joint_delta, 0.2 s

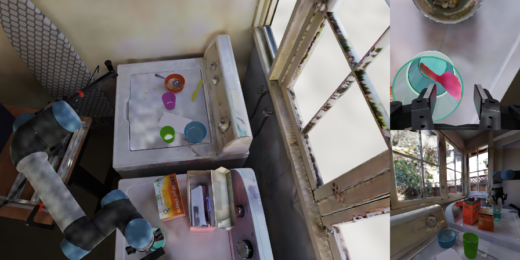R joints -232 -45 49 -92 -96 12, 572 -547 164, -10 -5 -99, -89 -44 11, 42. Camera 754 -605 1220, 3 45 -89, 100 -7 0

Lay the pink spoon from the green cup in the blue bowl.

R500500500500500500460
